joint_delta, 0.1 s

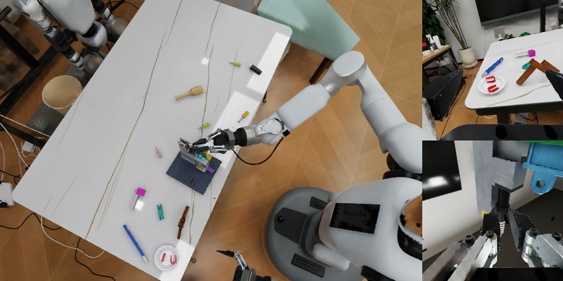R joints 15 38 -77 102 -114 -36 -22, 617 -15 209, 74 63 24, -64 77 -5, 17. L joints 106 -81 -48 -142 -7 8 0, 399 313 139, 100 9 -3, 8 -97 -24, 102. Camera 450 205 1100, 13 -28 -95, -91 -41 0

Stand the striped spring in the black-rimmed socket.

R441495567496478525519483
